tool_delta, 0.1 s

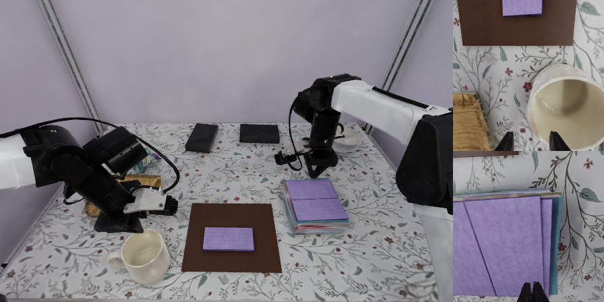R 236 471 458, 2 100 -9, 3 9 100, 0. L -198 451 295, 21 97 13, -1 14 -99, 28. Camera 578, -1 64 77, 100 1 0

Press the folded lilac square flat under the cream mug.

R502519479490502496500 L494499503499497500501
